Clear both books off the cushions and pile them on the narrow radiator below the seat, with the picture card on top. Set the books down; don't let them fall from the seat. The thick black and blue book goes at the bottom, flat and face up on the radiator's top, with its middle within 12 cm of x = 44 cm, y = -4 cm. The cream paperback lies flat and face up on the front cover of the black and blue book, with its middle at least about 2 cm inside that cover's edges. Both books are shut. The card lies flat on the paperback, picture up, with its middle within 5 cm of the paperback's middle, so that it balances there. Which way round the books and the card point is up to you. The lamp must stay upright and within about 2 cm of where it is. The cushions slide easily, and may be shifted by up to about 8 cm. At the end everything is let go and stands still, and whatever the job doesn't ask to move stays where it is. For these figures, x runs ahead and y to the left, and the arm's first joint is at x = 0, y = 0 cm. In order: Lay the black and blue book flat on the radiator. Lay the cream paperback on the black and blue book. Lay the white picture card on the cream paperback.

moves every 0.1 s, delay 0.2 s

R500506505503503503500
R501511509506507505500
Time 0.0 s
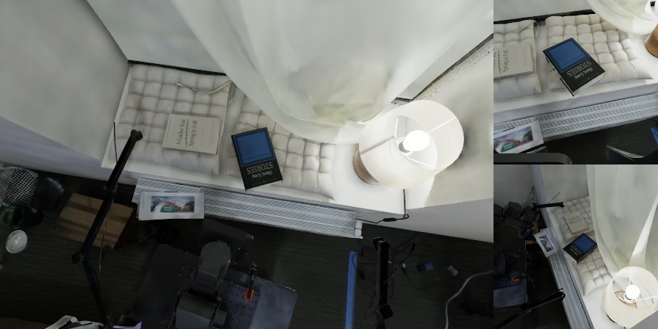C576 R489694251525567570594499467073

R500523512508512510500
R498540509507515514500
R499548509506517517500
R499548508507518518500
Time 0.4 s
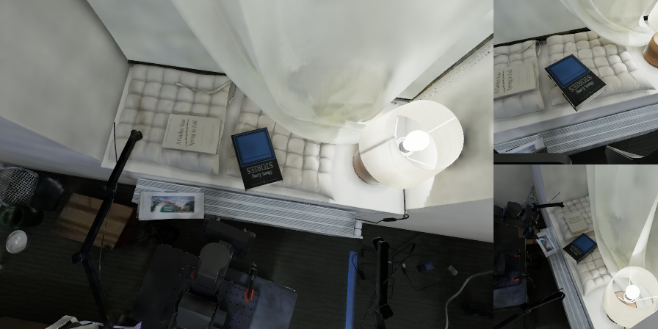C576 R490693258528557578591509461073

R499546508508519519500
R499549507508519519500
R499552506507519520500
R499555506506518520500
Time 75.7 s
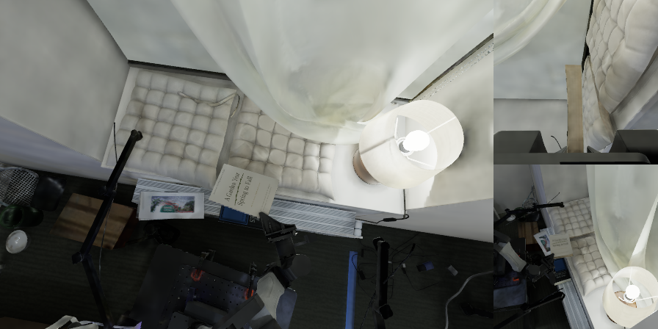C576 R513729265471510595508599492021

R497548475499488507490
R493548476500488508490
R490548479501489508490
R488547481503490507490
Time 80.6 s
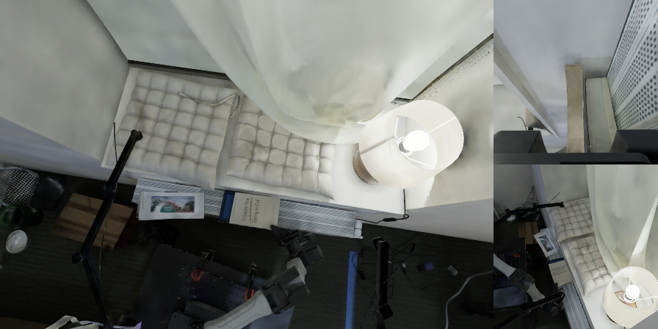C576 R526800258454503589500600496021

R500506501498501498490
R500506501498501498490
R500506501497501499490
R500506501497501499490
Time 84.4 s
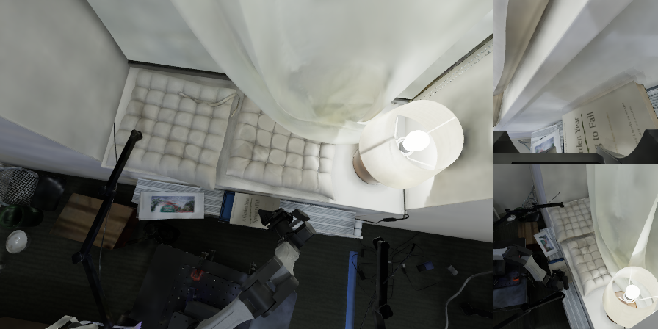C576 R510782272462552576565574482050

R458483512491489458500
R458483509492490458500
R459482507493490459500
R460482504495491459500
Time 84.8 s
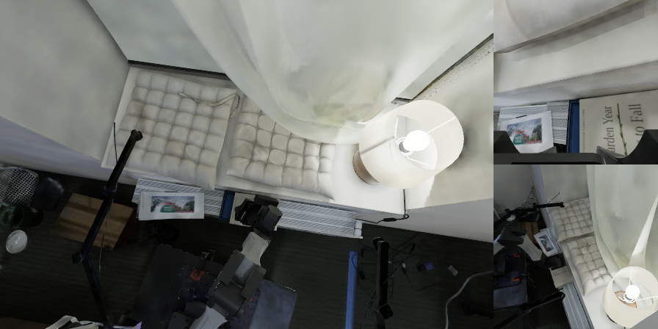C576 R488778274470572562589544491050

R461483504497491459500
R464486502499492460500
R466488503501493461500
R468492502502494463500
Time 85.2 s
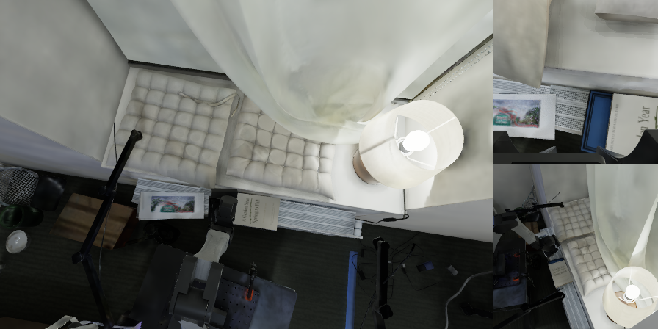C576 R467776273487584553599510508050

R469495503503494463500
R466503506504493463500
R464514507503491463500
R462524510503490463500
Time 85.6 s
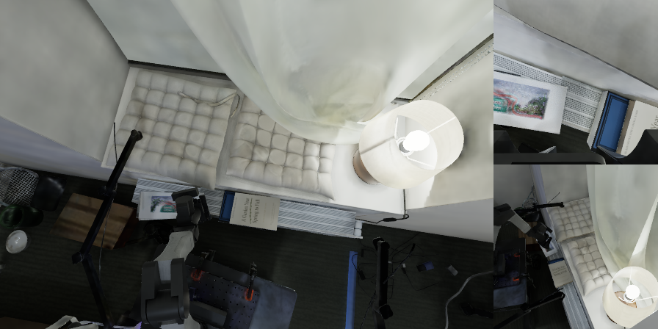C576 R450777271508585552595477523050

R461525513505489463500
R463524512507489464500
R465523509508488466500
R473521500509489469500
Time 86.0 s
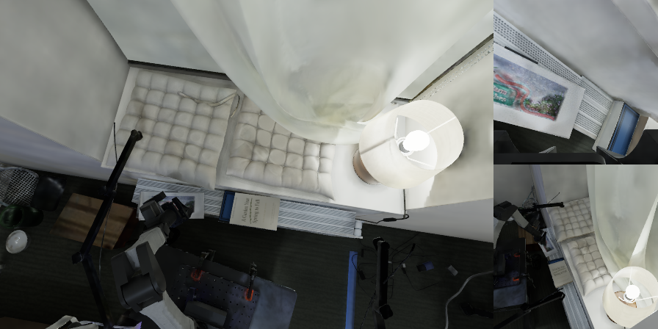C576 R433790271527580554576448539050

R478521494509489471500
R479515492510490475500
R474510495512490479500
R470505493514489482500
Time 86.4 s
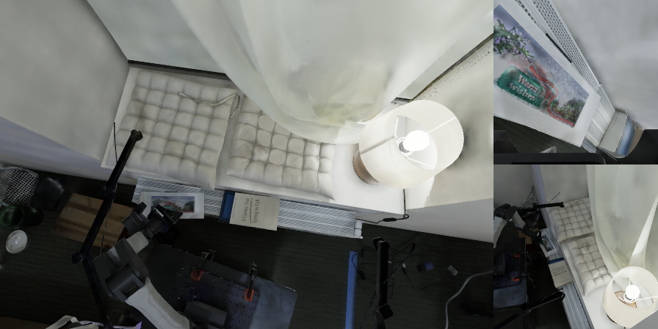C576 R424802265539568561550428548050

R466504490515487484500
R467510489516486484500
R468517490517486483500
R475519496516488484500
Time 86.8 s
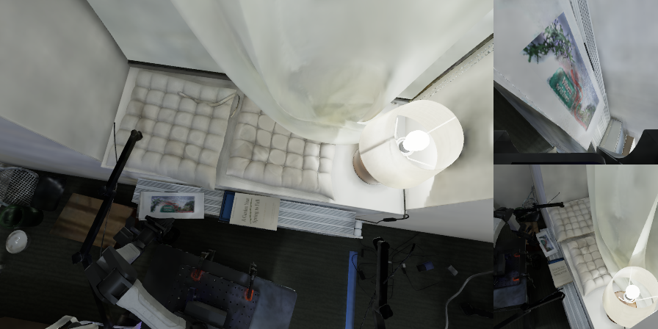C576 R414808260538555575530416546050

R481516501516490484500
R490505512514495487500
R497497519511498488500
R502490523510500491500
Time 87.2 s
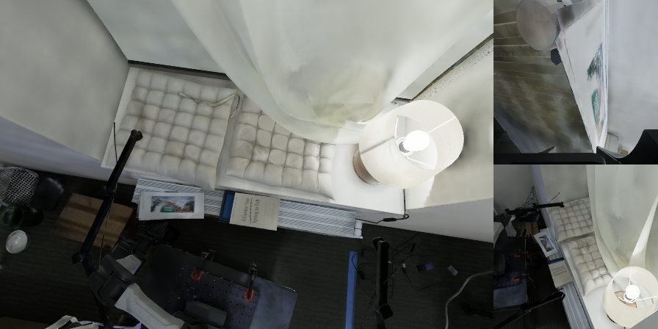C576 R407818259532539587515408536050

R505489526509501492500
R511490524506502492500
R512492521505502492500
R509493516504502493500
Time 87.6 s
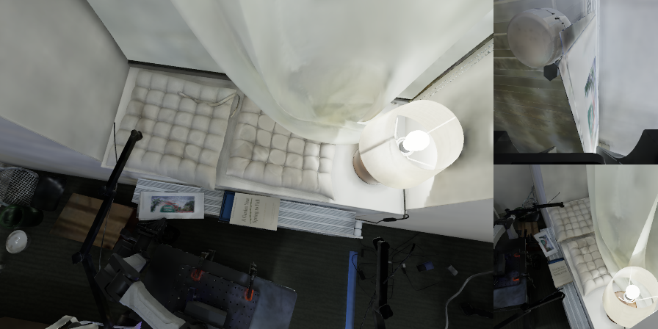C576 R407816266531530590511405528050

R506494514504502494500
R504494510503502496500
R504494507503503497500
R503495505503503499500
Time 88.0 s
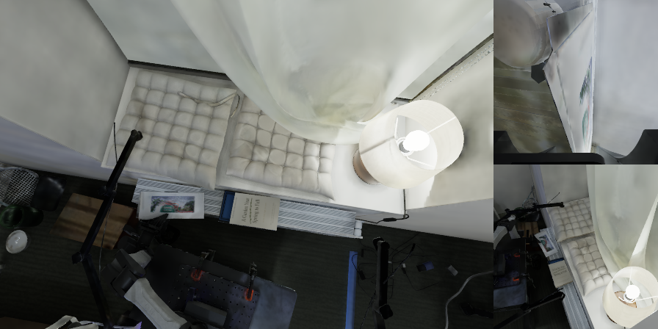C576 R408816269531526591506404526050

R502496504503503500500
R502496504503503500500
R502496504503503501500
R502496504503503500500
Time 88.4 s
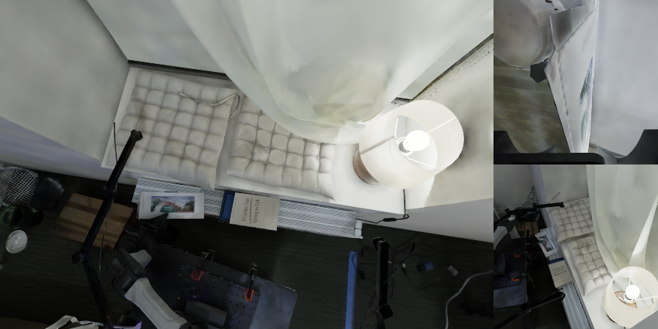C576 R409815269532526591505404526050

R502497502502502500500
hold
hold
hold
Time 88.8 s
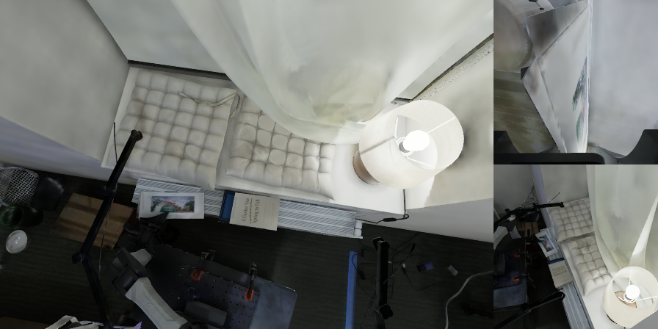C576 R409814270534524591505403523050

hold
R500501500500500500495
R500501500500500500495
R500501500500500500490
R499500500500500500490
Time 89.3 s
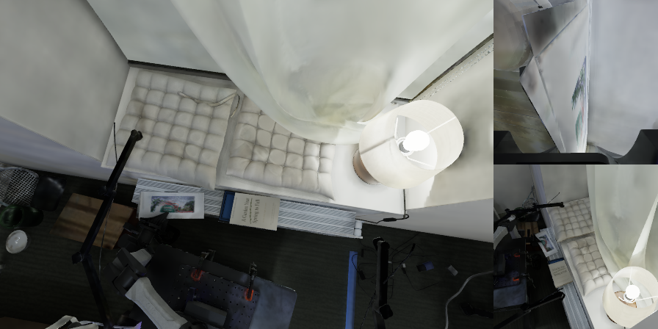C576 R409814270534524591505403523043

R499500501500500501490
R499500501500500501490
R499500500500500501490
R499500500500500501490
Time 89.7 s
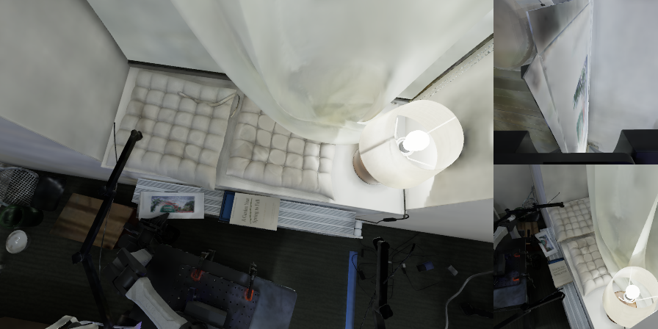C576 R409815270534524591505403523024

R499500501500500501491
R499500501500500500491
R499500501500500500495
R500500500500500500495
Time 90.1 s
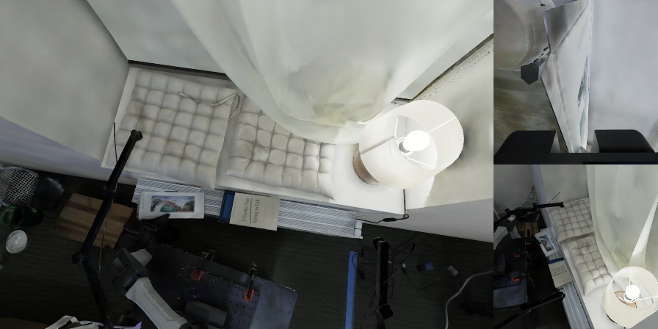C576 R409815270534524591505403523008

R500501499500500500495
R501501499499499500495
R501501499499499500495
R500494499499499500505
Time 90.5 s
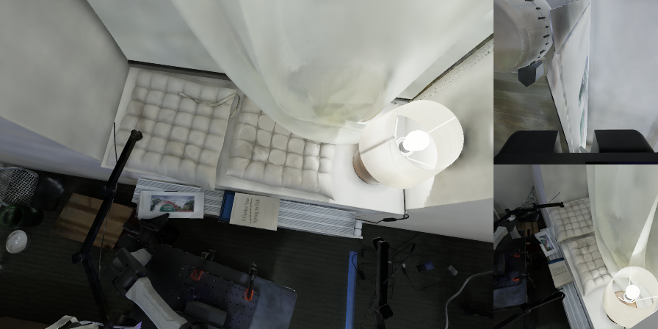C576 R409814271535523591505403523006

R500486499
R500478500
R495470503
R490467507501500503500
R487467510501501503505
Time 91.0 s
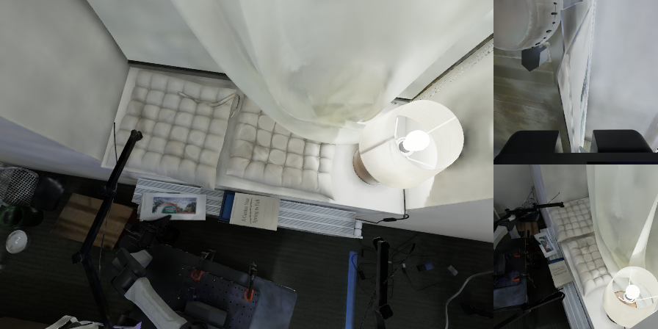C576 R412812268535525590501403526004

R490470509498502502500
R494472508496503501505
R501473507493504501500
R506473507491504502500
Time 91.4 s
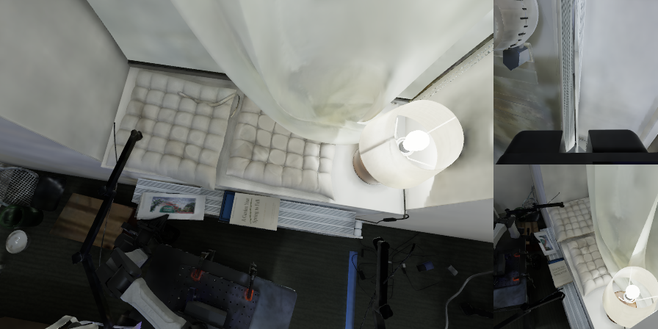C576 R411806269538528588498405531001

R509475507491503504500
R510479506491503506500
R504484505495502506500
R497487505499500506500
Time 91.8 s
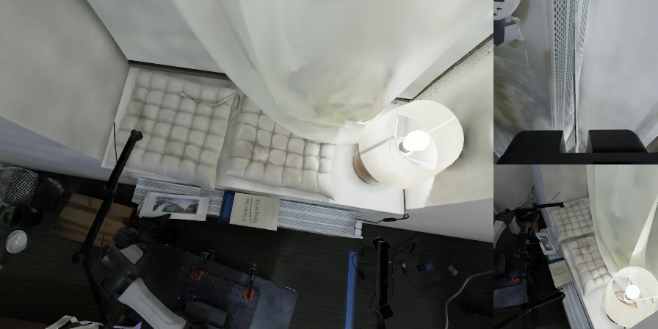C576 R416802269543539581496410544001

R493488505501499505500
R493488504501499503500
R492486505502499503500
R493485506502500502500
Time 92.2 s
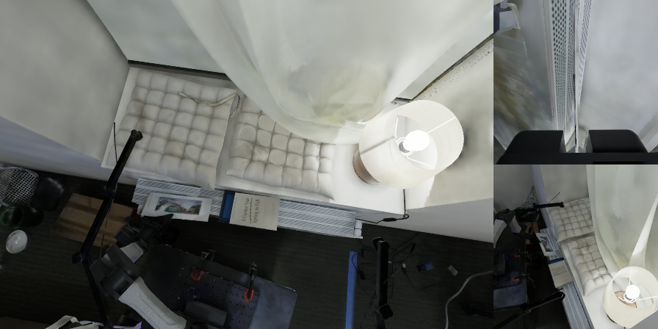C576 R417802269543542580500412547001

R493487505
R495491504
R498496501
hold
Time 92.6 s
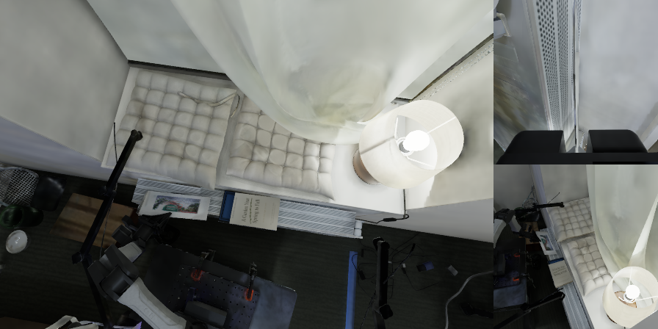C576 R415798271542542581502411545001

hold
hold
hold
R507495499499502496509
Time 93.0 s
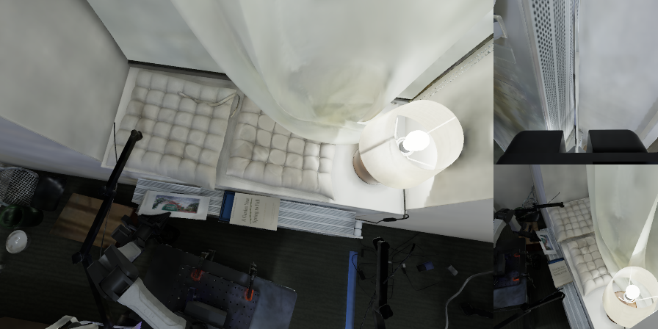C576 R415798271542542580501411546001

R515490497498504492500
R523482499496506489500
R531476501496508488500
R539473506493509490500
R544474509491509492500
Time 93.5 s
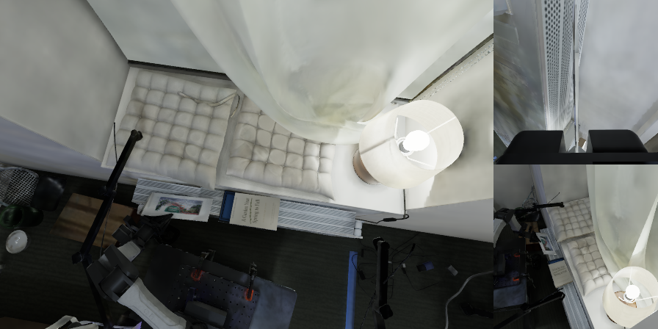C576 R421795269550542576493415552001

R542471515488506497500
R537470519486503501500
R535471518484500505500
R535474514484498507500
